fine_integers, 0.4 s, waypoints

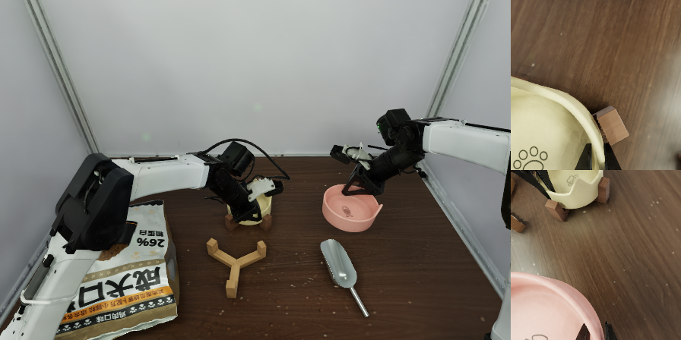R 415 -227 139, 19 57 -80, 91 -41 -8, 13. L 411 4 47, 16 -50 -85, -96 -27 -3, 10. Camera -161 9 669, 78 0 -63, -1 -100 0
41492,-22680,13903,-22429,-14108,-6800,1325,41057,410,4735,21957,-16706,6436,972

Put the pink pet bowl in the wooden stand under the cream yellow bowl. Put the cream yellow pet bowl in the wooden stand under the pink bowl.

41492,-22679,13905,-22428,-14108,-6800,0,42028,-476,4517,22243,-16733,6567,0
